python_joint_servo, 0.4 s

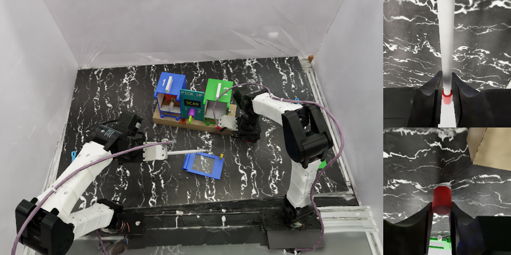R joints 20 111 74 -53 -3 -66, 318 -210 30, -3 5 -100, 100 -5 -3, 23. L joints -26 63 53 -63 2 64, 200 239 143, 25 -15 -96, -97 -1 -25, 11. Camera -184 18 967, 51 1 -86, -2 -100 -3
right.servo_j([0.356, 1.941, 1.287, -0.924, -0.059, -1.158])
right.gripper.move(0.023)
left.servo_j([-0.447, 1.105, 0.928, -1.103, 0.034, 1.126])
left.gripper.move(0.011)

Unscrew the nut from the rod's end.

right.servo_j([0.352, 1.948, 1.264, -0.889, 0.005, -1.146])
right.gripper.move(0.009)
left.gripper.move(0.000)
